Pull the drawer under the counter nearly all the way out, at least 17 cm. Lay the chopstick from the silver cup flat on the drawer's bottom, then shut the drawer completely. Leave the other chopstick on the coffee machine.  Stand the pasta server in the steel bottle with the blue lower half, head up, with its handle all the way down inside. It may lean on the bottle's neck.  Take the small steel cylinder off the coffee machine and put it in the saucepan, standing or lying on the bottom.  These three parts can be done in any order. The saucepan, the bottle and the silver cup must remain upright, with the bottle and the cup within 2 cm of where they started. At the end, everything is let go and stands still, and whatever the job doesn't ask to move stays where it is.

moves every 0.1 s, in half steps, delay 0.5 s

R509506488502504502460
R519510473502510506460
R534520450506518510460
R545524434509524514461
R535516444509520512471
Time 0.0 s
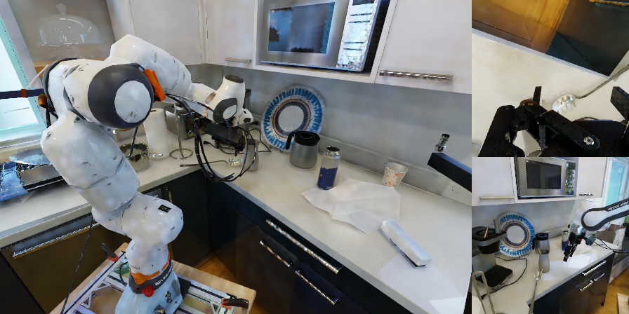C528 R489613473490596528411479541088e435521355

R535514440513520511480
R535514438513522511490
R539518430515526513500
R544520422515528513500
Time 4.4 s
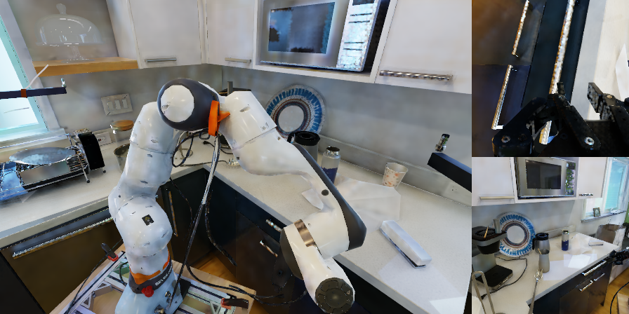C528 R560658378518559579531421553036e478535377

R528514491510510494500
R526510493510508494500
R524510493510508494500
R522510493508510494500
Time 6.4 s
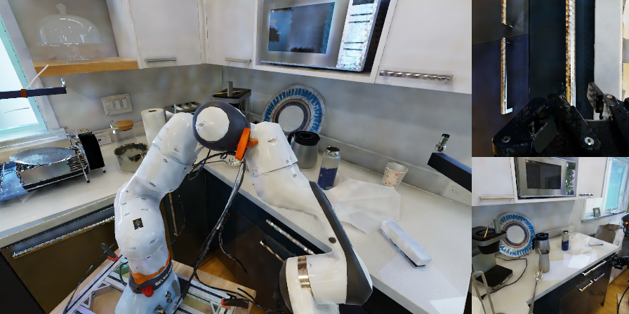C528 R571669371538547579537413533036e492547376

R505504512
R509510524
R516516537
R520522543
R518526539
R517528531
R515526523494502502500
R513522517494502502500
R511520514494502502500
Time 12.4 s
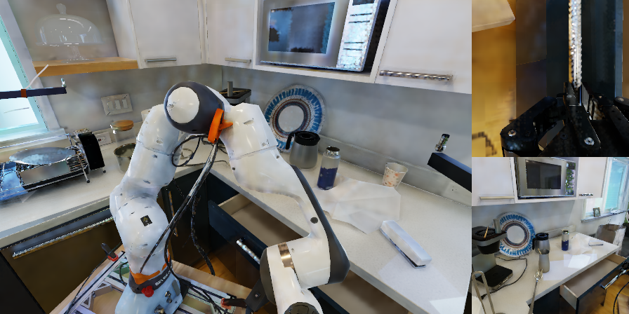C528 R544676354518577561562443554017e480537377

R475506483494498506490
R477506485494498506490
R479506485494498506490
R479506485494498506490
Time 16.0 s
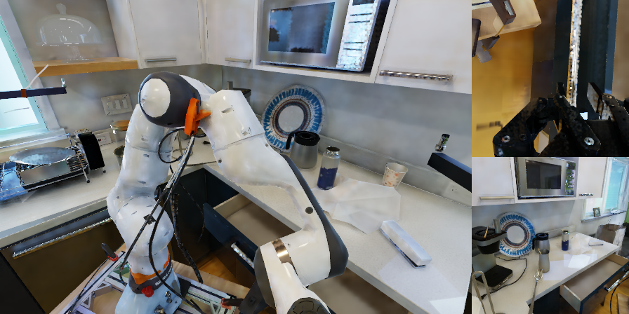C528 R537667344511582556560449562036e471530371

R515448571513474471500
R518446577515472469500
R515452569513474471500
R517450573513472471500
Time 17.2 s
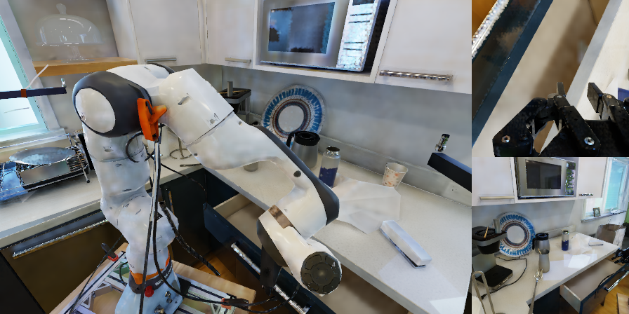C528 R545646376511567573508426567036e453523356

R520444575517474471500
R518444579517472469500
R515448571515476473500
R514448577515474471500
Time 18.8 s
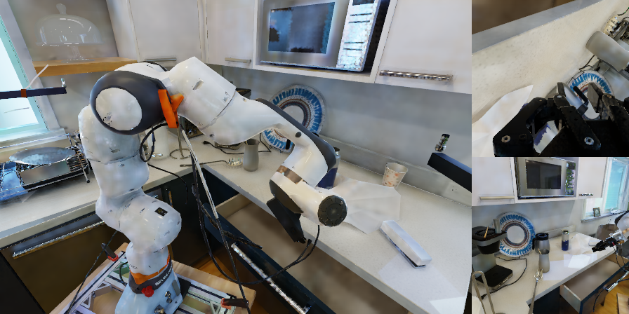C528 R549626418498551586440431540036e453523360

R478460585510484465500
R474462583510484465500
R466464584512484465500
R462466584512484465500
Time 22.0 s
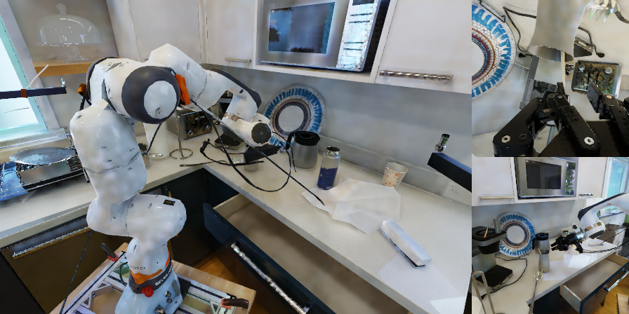C528 R511604498491542590404522480036e446522366

R507498516
R511500514
R509498512
R509498512
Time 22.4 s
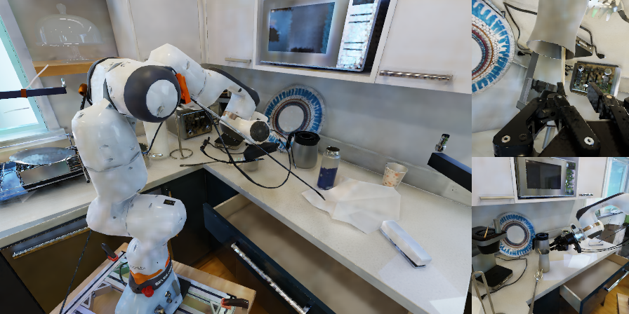C528 R510604500491543590406525479036e446522368

R508500510
R506500508
R502500506
hold
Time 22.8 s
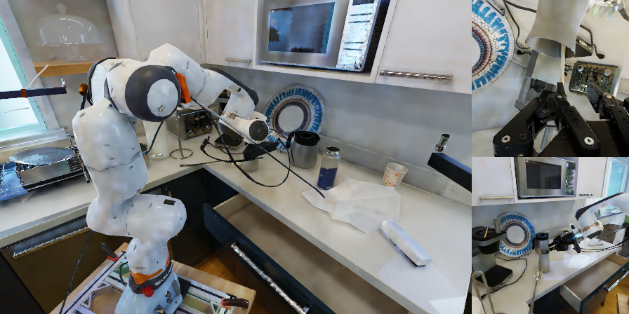C528 R510603501491542590406526478036e446522369

hold
hold
hold
hold
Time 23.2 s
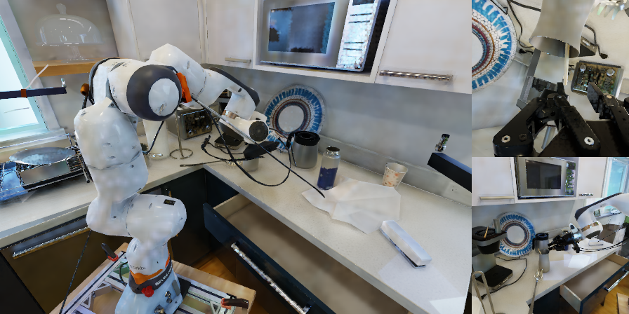C528 R511603502492542591406528479036e446522370

hold
hold
hold
R499506512
R499512526
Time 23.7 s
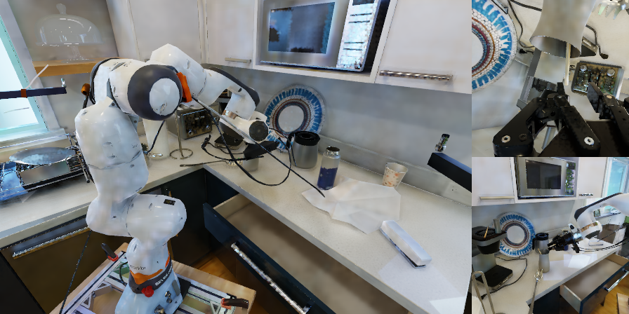C528 R511603503492542591406528479036e446522371

R498522548500500502500
R499530560
R501530560
R501530556
R502524550
R502520544
R500516536
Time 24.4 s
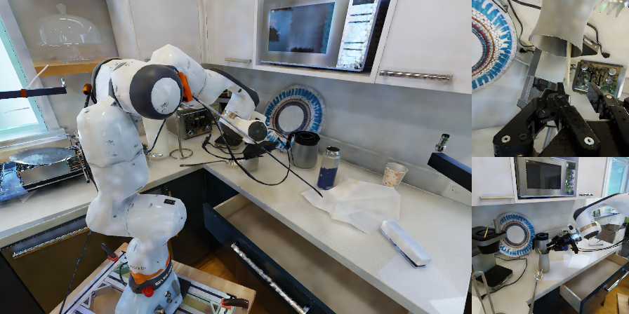C528 R510604506493541591406527480036e446522373

R499514530
R499512526
R499510524
R497510524
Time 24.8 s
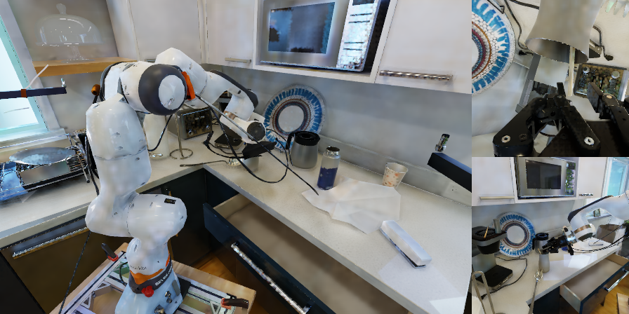C528 R510608513493542591406527480036e446524381

R497512524
R497510520
R497508516
R498506510
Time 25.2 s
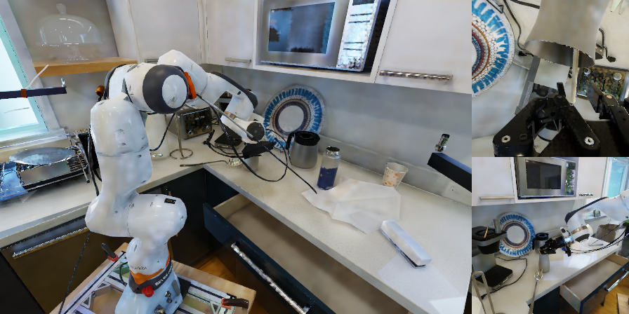C528 R510609516493542591406527480036e446525385

R498504508
R498502506
R498502504
hold
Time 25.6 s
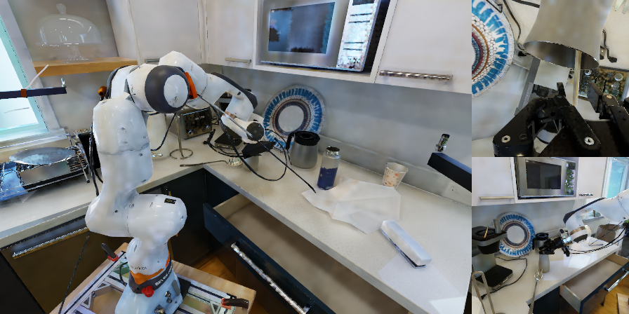C528 R510610518493542591406527480036e446526387

hold
hold
hold
hold
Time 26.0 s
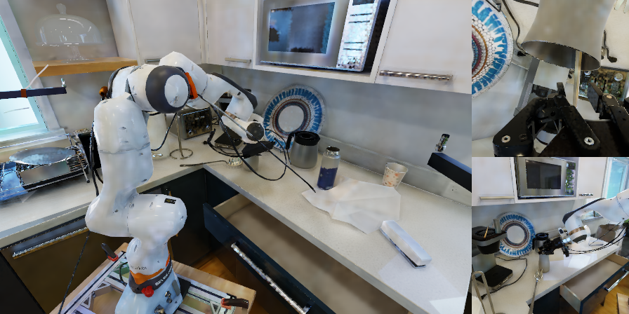C528 R510611519493542591406527480036e446526388

hold
hold
hold
hold
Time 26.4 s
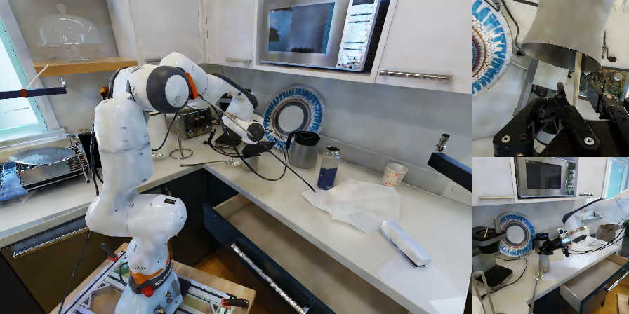C528 R510611520492542591406527479036e446526389

hold
R500500500500502502464
R500500500500502502464
R500500500498502502467
R500500500498500500477
R500500500498500500487
R500500498498500500494
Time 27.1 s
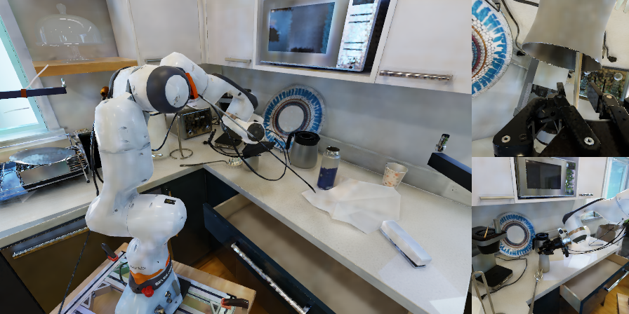C528 R510611520492541591406527479034e446526389

R498482500498500500494
R496466502498500500494
R494438502
R492414502
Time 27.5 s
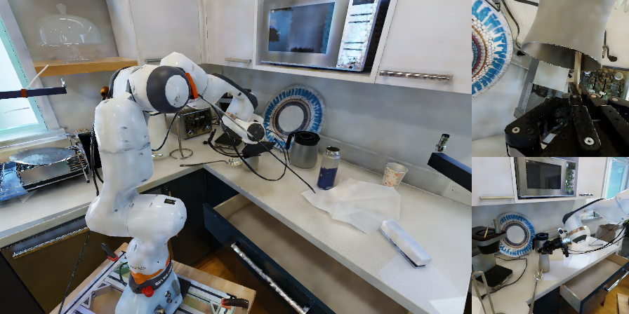C528 R510611520492541591406527480006e446526389

R490384500
R486362501
R484346501
R482340501
R482340495498504502494
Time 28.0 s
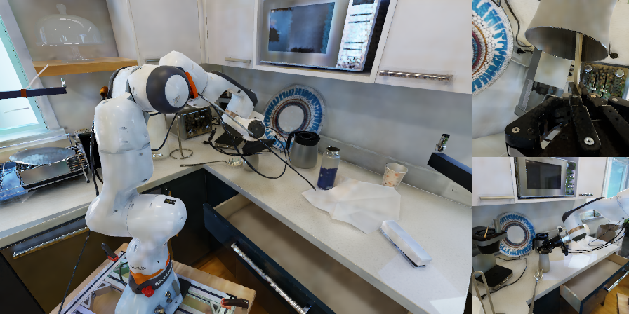C528 R510607521492541591406526479006e446526388

R482344491498506504494
R484402461493510512494
R487460433487514519494
R492508414485516523494
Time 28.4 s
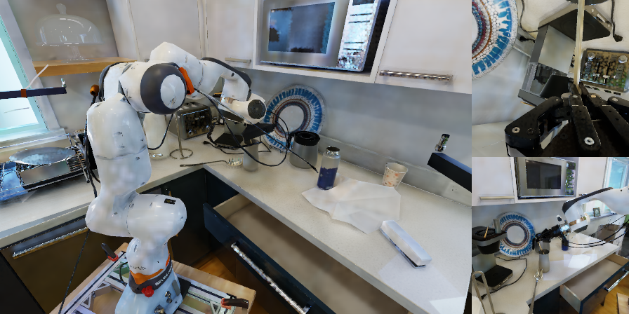C528 R509587523491541591406527479006e445524381

R491544402483518525494
R489560398483518525494
R485566397483518525494
R482552417489512519494
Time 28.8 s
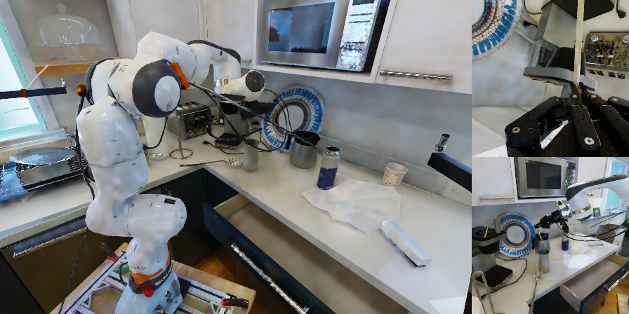C528 R507566522492542590405523481006e444522372

R482550417489512519494
R484552413489514519494
R485560405485516521494
R484550421489512517494
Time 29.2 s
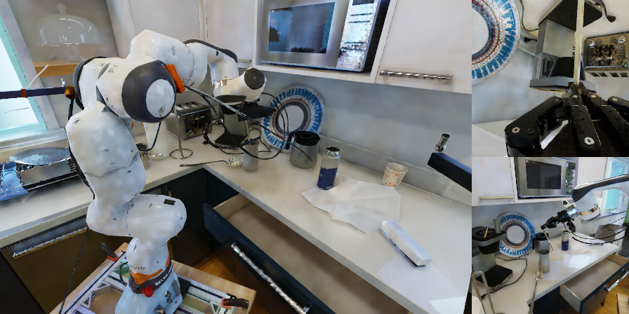C528 R508569511494548587401510488006e443521364

R484550419489512517494
R484552415489514519494
R486560407485516521494
R486548421489512517494
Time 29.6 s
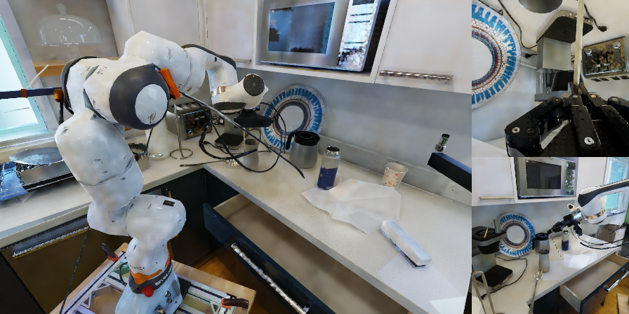C528 R508577501495552585400499494006e442521356

R484548419489514519494
R484550417487516521494
R486558409485518525494
R482544425489514519494
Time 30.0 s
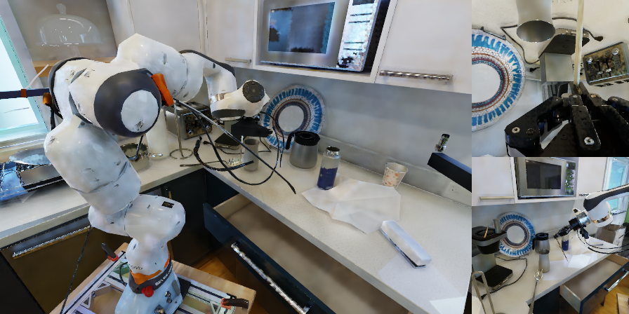C528 R508584491495557582401490502006e440522350

R484546423489514521494
R484548419487518523494
R486552415487520525494
R490554408485524525494
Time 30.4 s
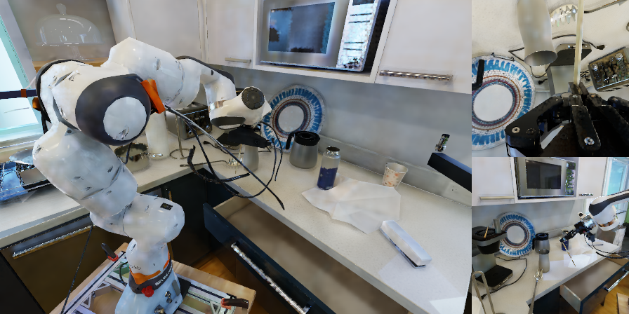C528 R508591481497561579402481511006e437523345

R492556406485526527494
R490548418487522523494
R494548418485526525494
R498550416483530525494
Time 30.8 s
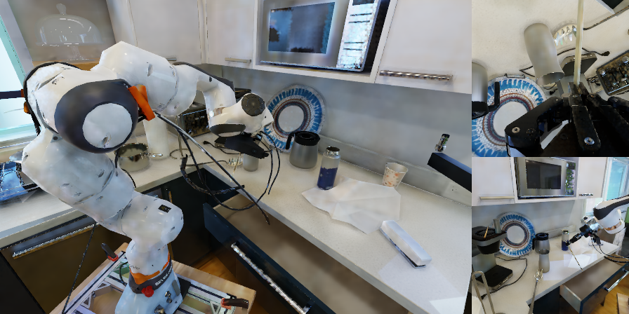C528 R509597472498565576406472522006e433523341

R495540432487526521494
R501540430485530521494
R505542428485534523494
R510544421481540525494
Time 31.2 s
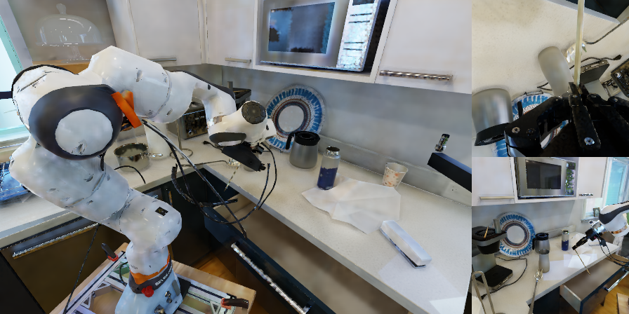C528 R511605460501570571414464536006e429524339

R514546419481544525494
R516546419481544525494
R518546421479546525494
R520546423479546525494
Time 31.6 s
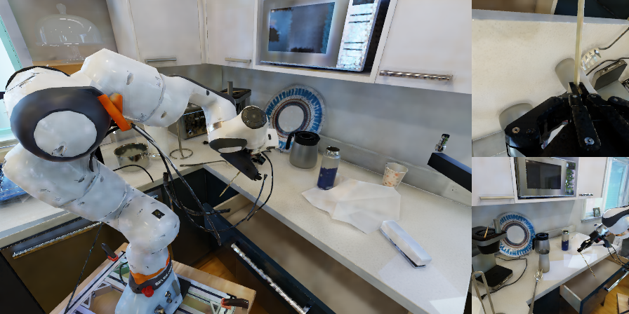C528 R514611451504575566425458552006e425524339

R522548425479546525494
R524550425479546525494
R526552425477548527494
R526552425477548527494
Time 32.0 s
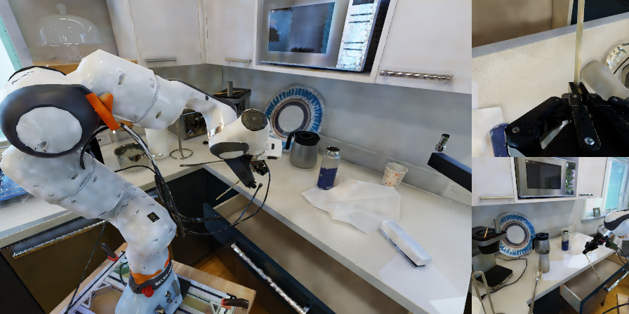C528 R519616440509581558444456570006e421524342

R529550427477548527494
R531548430477548527494
R533546432477546527494
R535546432479546527494
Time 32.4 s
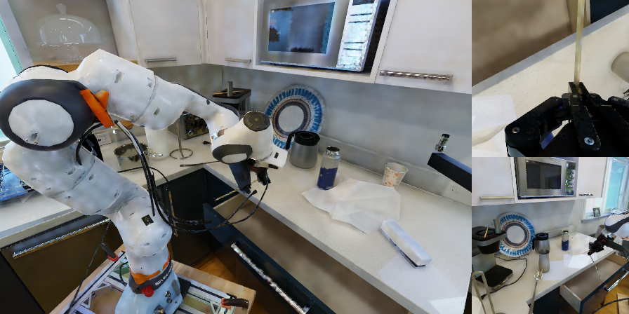C528 R523622430512587548467458584006e419524347

R537546432479548527494
R537546430479548527494
R537544430477548527494
R533542436479544525494
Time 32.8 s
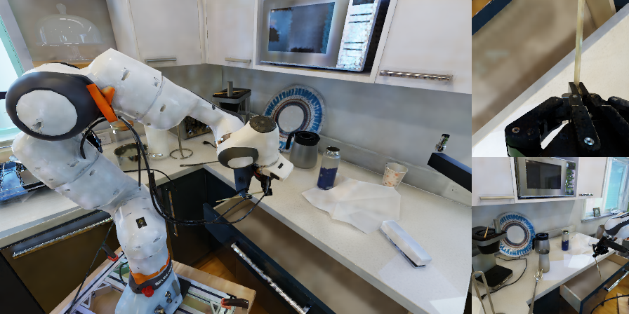C528 R528629419512592536494464593006e420522353

R529536443481540523494
R526532453483534521494
R516522467487522517494
R513518473489518515494
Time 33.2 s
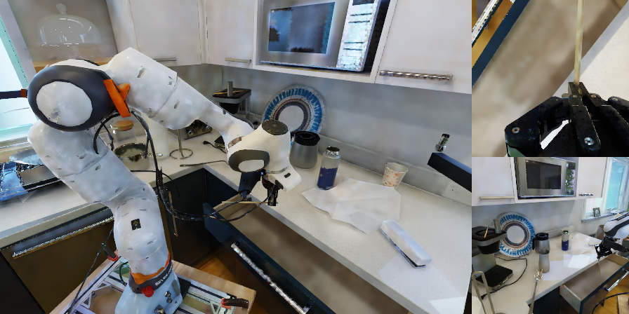C528 R534635409509596525521473594006e426521358

R509516478491516512494
R507514476490516510494
R505512476490514510494
R505512478490512510494
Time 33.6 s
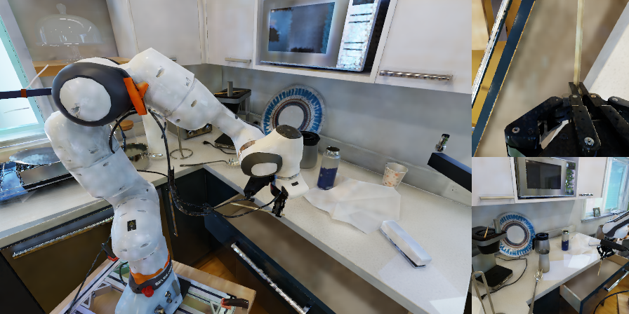C528 R538640401504599517541483590006e433521362

R505512478492512510494
R505512480492512510494
R503510482492510508494
R499508486492506506494
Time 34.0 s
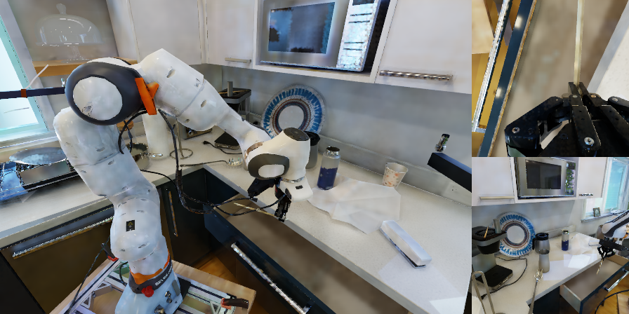C528 R540642398501599513549488586006e438521364

R498504490494504506494
R496502492494502506494
R496500492496500504494
R496500492496500504494
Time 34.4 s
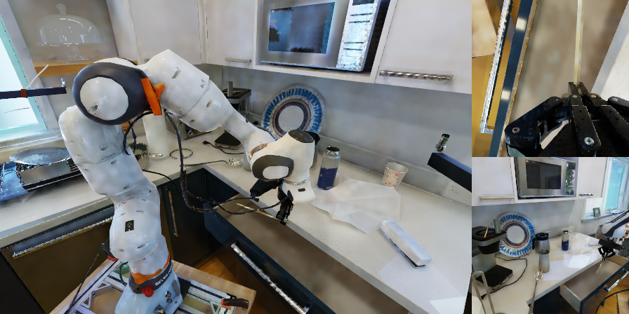C528 R542643396499599511554491583006e440521364

R496500494
R496502496
hold
hold
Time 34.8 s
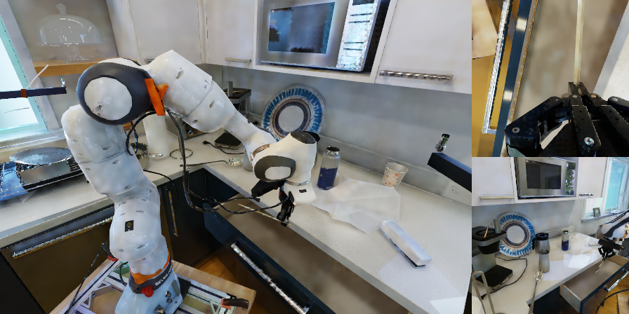C528 R542644395498599510556493583006e441521365

R506528490496508504494
R511554479494514506494
R515572473492518508494
R517590479494514506494
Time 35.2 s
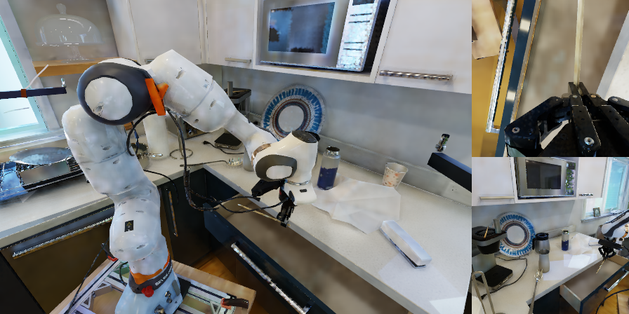C528 R542644394497600509556494583006e442521365

R520600489498508500494
R518606497
R514578499
R508578502
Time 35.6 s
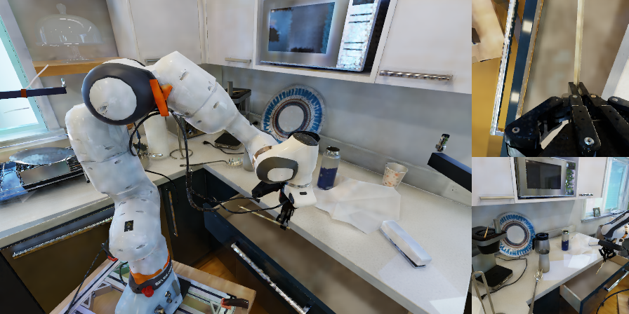C528 R541647392494600507559498580006e445522365

R506580506
R506590508504502496494
R502600508504500496494
R502604508504500496494
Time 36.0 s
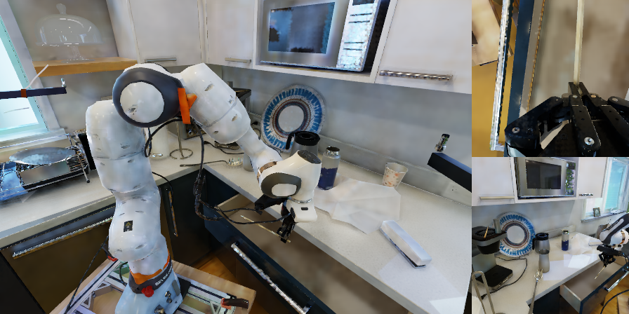C528 R543661390491599505563502578006e455524368

R502596508504498494494
R504568508504498494494
R508556508504498494494
R510544508504498494494
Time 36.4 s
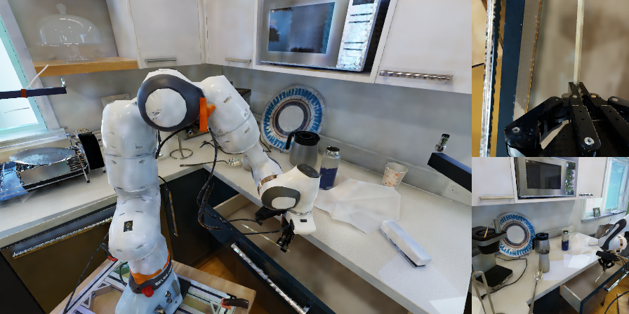C528 R543672389491599504564503577006e464527370

R510540506504498494494
R510536504504498494494
R510530504504498494494
R510524502504498494494
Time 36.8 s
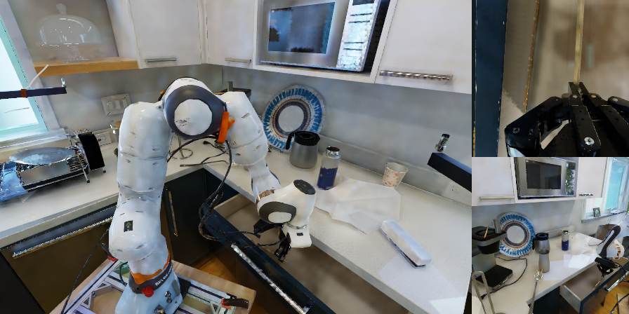C528 R542686390490599504564503577006e474532373

R510522502502498494494
R508520500502500494494
R508520500502500494494
R508522502502500494494
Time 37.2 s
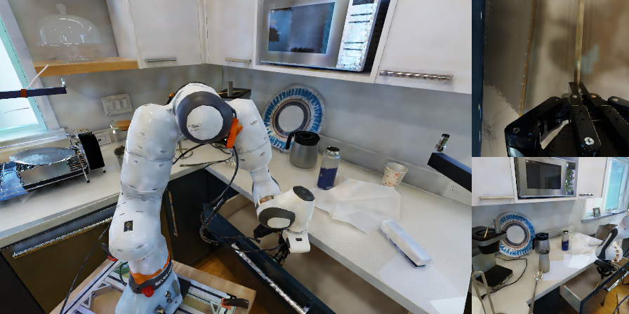C528 R542691390490599505564503577006e478535374

R508516502504498494494
R508510502504498492494
R508504500504498492494
R508502498502500494494
